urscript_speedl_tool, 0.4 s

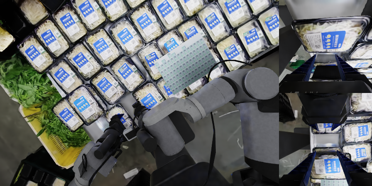R 3 646 -182, -26 95 -18, -58 0 82, 72. L -68 733 -236, 24 96 16, -57 1 82, 70. Camera 828, 0 99 -12, 100 0 0

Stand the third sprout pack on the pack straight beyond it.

speedl(in_tool([0.030, -0.001, 0.061, 0.00, 0.00, 0.00]), a=5) # right
rq_move(78) # right
speedl(in_tool([0.126, 0.001, -0.045, 0.00, 0.00, 0.00]), a=5) # left
rq_move(84) # left
